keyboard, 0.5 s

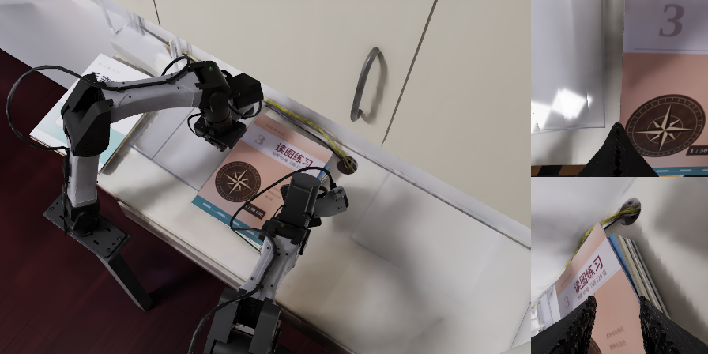R 95 1157 546, 23 66 72, 29 66 -69, 41. L -96 1156 661, 4 100 -2, 84 -4 -53, 0. Camera 1266, 0 89 45, 100 0 0

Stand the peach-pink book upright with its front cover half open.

R> d1 x1 L> f1
